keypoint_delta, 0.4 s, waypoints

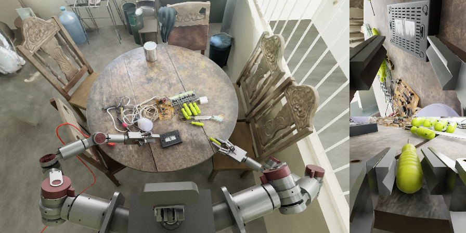R 256 1260 548, -76 14 63, 64 0 77, 26. L -137 1195 542, 80 55 24, -53 83 -16, 44. Camera 1276, -1 86 51, 100 1 0

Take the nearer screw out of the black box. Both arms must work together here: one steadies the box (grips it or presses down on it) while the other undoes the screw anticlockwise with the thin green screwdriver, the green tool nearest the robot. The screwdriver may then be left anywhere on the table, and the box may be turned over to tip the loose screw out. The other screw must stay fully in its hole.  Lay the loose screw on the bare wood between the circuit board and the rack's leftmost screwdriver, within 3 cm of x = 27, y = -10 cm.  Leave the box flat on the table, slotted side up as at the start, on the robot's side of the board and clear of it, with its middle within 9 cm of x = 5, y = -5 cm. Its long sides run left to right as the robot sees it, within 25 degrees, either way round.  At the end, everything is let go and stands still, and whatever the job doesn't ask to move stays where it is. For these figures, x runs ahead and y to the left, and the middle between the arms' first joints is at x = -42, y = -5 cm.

R499503498489500485509499511 L496476499497504498502497499
